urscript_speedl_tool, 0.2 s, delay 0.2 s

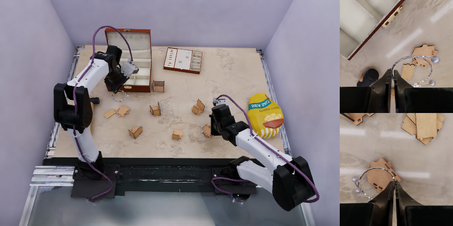R 228 913 403, -3 81 59, 100 -1 6, 2. L -247 864 577, 8 97 23, 69 12 -72, 4. Camera 960, 2 88 47, 100 -2 0

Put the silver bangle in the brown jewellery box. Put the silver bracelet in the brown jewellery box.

speedl(in_tool([0.000, 0.002, 0.001, 0.00, 0.00, 0.00]), a=5) # right
rq_move(255) # right
speedl(in_tool([0.054, -0.194, 0.032, 0.42, 0.07, 0.84]), a=5) # left
rq_move(255) # left
